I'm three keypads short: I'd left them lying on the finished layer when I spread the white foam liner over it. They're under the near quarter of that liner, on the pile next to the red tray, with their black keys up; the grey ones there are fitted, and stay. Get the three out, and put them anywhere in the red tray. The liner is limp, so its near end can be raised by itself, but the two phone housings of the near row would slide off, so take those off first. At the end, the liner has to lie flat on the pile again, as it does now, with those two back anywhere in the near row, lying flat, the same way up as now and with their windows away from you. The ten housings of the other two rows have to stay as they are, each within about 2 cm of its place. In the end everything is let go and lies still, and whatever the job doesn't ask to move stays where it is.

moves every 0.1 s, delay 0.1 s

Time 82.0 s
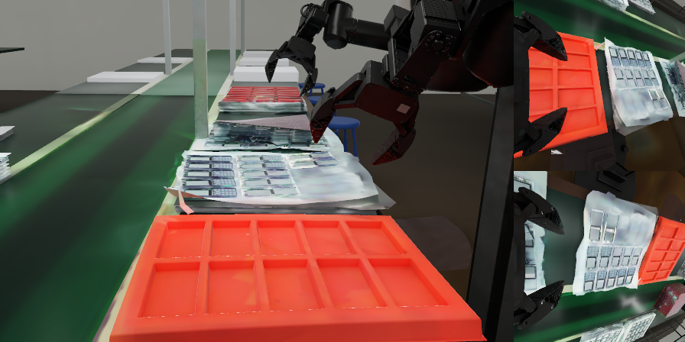C517 R519554609469579448409459492093e622513633 L533556445469581550593536500093e639508415

R505504492506489501500 L501502514494511501500
R505503492506488501500 L501502514495512501500
R505503492506488501500e492485514 L501503515494513500500
R505503492505489501500e493484513 L501503513494511500500
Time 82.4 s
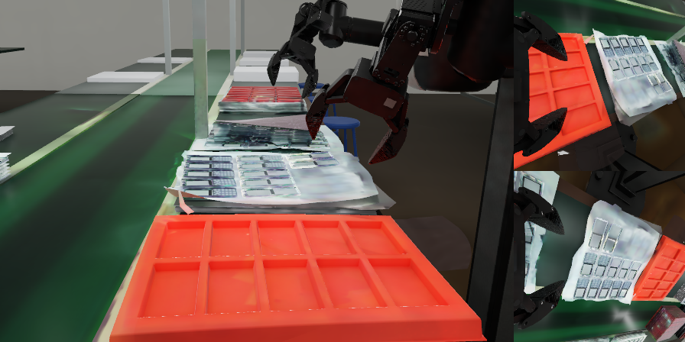C517 R521556606476583450413459473093e619510636 L533557451476584548591536482093e635506410

R507505492506488500500 L501502514495511501500
R506505491506487500500 L502503514495512501500
R505503492506489501500 L501502514495511501500
R505503493506489501500 L501502514494511501500
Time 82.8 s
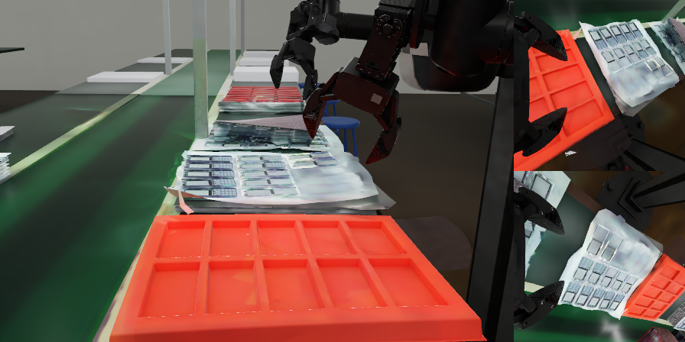C517 R523557603484587453420461455093e615505641 L534558456482588544587535465093e628504405

R506503491506487501500 L502503515494512500500
R505503492506488501500 L502503514495512500500
R505503492506489501500 L501502513494512501500
R505503491506488501500e489486509 L501502514494512501500
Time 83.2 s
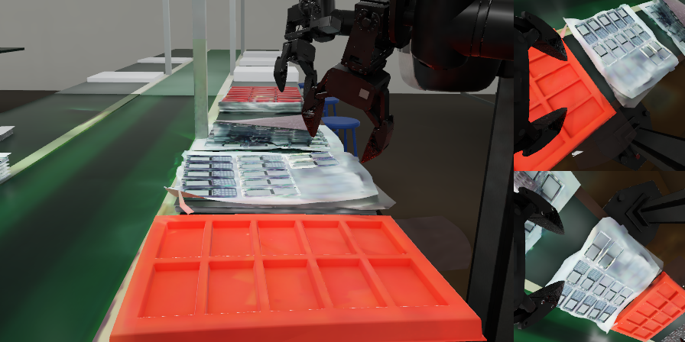C517 R525558599489590459429464439093e612502643 L534559461488591539580532449093e620501400

R505502491506488501500e488486509 L501502514495511501500
R506503492506488501500 L501503513494511501500
R506503491506487501500 L501503514494512501500
R505503492506488501500 L501502513495512501500
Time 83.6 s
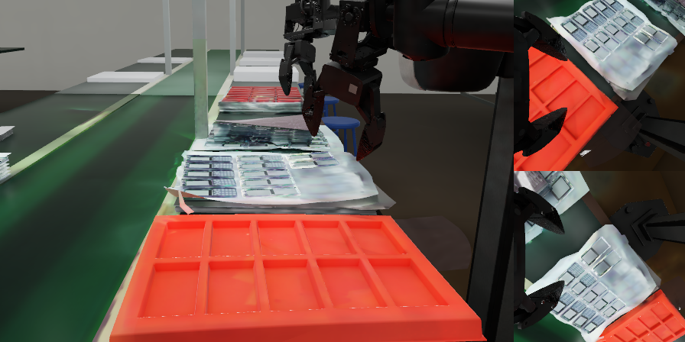C517 R528560596495594466441469425093e607497646 L534560467493594533570528434093e609496395

R504502491506488502500 L501502512494511501500
R505503490506488502500 L501503513493512501500
R505502491505488501500 L502503513494512500500
R505502491505488501500 L501503512494511500500
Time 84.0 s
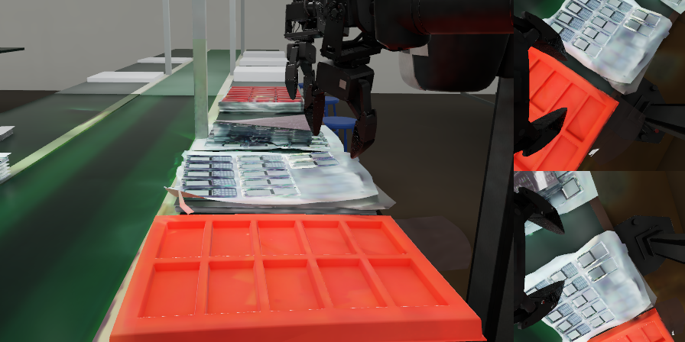C517 R530561593498596473456475414093e601494648 L535561472497597526557523421093e596491392

R504503492506488502500 L500502515495511501500
R505502491506488501500 L500501517496511501500
R504502492505489501500 L500502515496510501500
R503502493505490501500 L499502514496509501500
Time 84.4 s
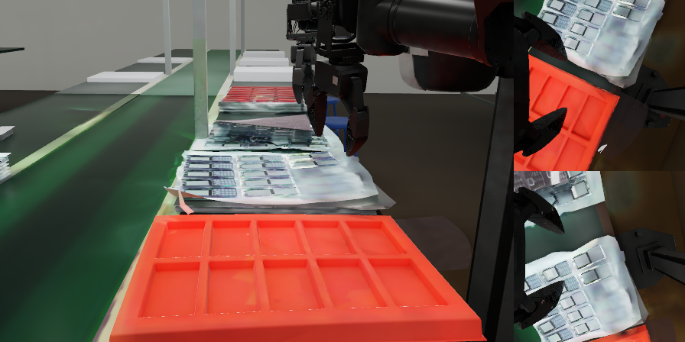C517 R532562590500598481471482406093e596492649 L535562476499598517544516411093e588501397

R504502493505491501500 L500502512497509501500e481509509
R503501493503491501500 L500501511497508501500e482501505
R502501493503492501500e490499499 L500501507496507500500
R502501495503494501500e490497500 L500502508497506500500
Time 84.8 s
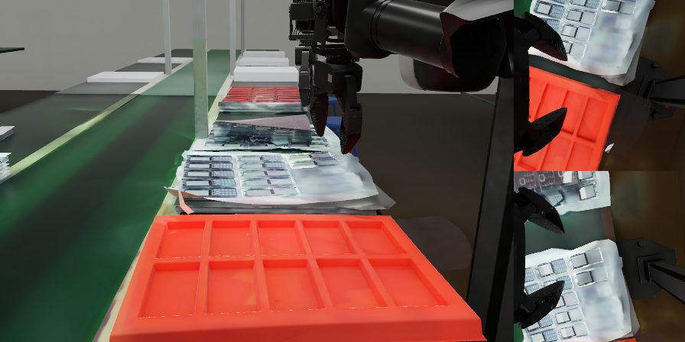C517 R533563587501599487484488402093e592494648 L535563481500599512533511406093e582506401

R503501495503494501500 L499502508498506501500
R502501496503494501500 L500501507498505500500e485496502
R502501495502494500500 L500501505497505500500e483492501
R501501496502495500500e492495500 L500501503497505501500
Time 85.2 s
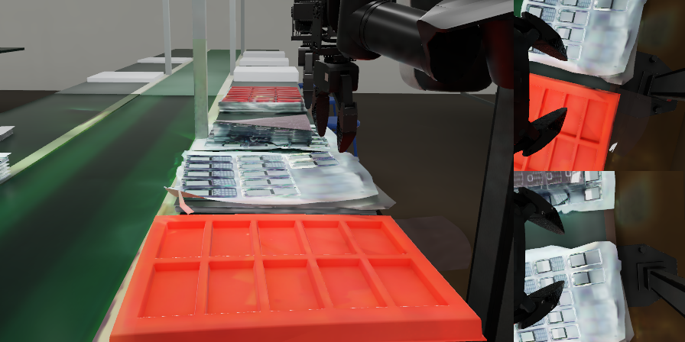C517 R534563586501600492493492401093e589494647 L535563484501600509525508404093e577507404

R501501497501497500500e493491502 L500501503498503500500
R501500499502497501500 L500501504499503500500
R501501498502497501500 L500501504499503500500e488492500
R502501497502497500500 L500501503498503500500e486489499
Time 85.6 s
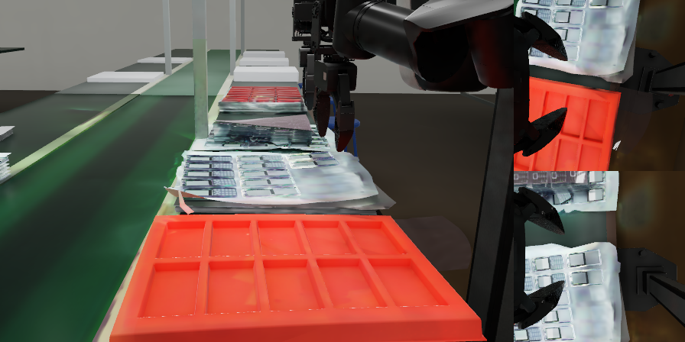C517 R535564585501600494498494400093e586493647 L535564485501600506520506402093e573507405

R502500497502496500500e494495501 L500501501497503500500
R502500496501496500500e493493502 L501501503498503500500
R500500499502497501500 L500501504499503501500
R501501498502497501500 L499501504499503501500e488492501
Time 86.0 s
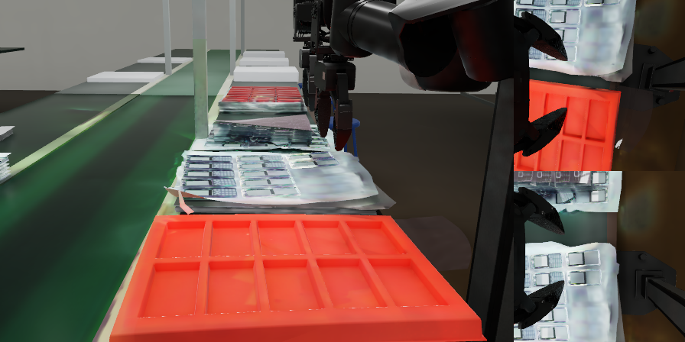C517 R535564584501600497503497400093e584493647 L536564487500600504516503401093e569505406

R502501497501496500500 L500501503498503500500e486489501
R502501497501496500500 L500501501497503500500
R501501497501497500500e494494501 L500501503498503500500
R501501497501497501500e493492501 L500501504499503500500
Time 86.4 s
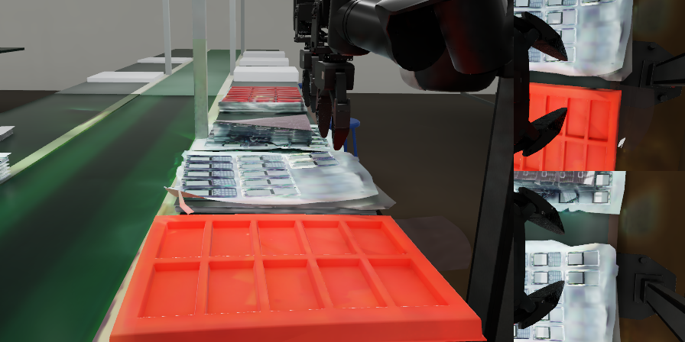C517 R536564583500600499507499400093e583494646 L536564488500600501511501401093e565503407

Le492493500
Le494491498
hold
hold
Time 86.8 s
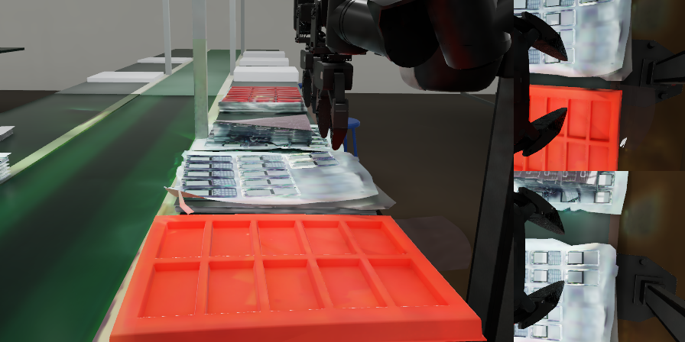C517 R536564582500600500510500400093e582493646 L535564489500600500509500400093e563502407

hold
hold
R499506500e499504498
R498521499e500512495
R499539498e501520492
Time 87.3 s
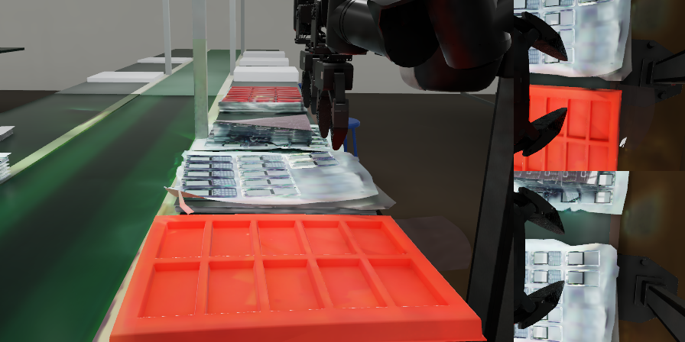C517 R535566582499600500509500400093e582494646 L536564489500600500509500400093e563502407

R504549498e504524490
R508547499500499498500e505522490
R509533499e504515493
R506515499e502507497
